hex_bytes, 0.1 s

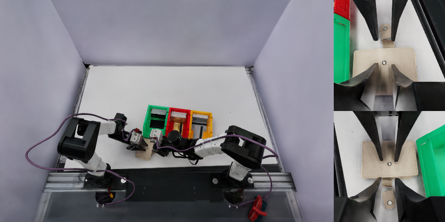R -59 905 323, -85 48 21, 25 1 97, 20. L -109 923 335, 89 41 -21, -24 1 -97, 21. Camera 957, 0 86 52, 100 -1 0

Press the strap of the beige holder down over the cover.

7B27F37CB8047EB800A177F88127D78258177E383B
